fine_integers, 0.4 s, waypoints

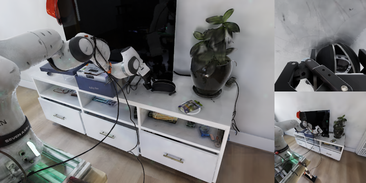R 828 -143 23, 35 -35 -87, 93 23 28, 76. Camera -187 -624 700, 72 44 -54, 48 -87 -7
82758,-14323,2272,16828,20090,-625,7588

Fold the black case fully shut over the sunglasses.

82772,-14063,3839,16862,20141,-632,5081
